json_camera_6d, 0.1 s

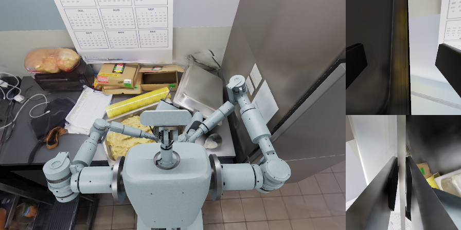R 133 -14 1211, 18 -59 79, -40 69 60, 8. L 30 -141 1273, 42 -91 5, -90 -42 -10, 88. Camera 1271, 1 -53 -85
{"right": {"position": [0.133, -0.014, 1.211], "rotation": [0.900, 0.420, 0.113, -0.398, 0.691, 0.603], "gripper": 0.008}, "left": {"position": [0.030, -0.141, 1.273], "rotation": [-0.106, 0.002, 0.994, -0.902, -0.421, -0.095], "gripper": 0.088}}

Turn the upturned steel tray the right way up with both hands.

{"right": {"position": [0.133, -0.014, 1.211], "rotation": [0.900, 0.420, 0.112, -0.398, 0.691, 0.603], "gripper": 0.000}, "left": {"position": [0.030, -0.141, 1.273], "rotation": [-0.106, 0.002, 0.994, -0.902, -0.421, -0.095], "gripper": 0.048}}
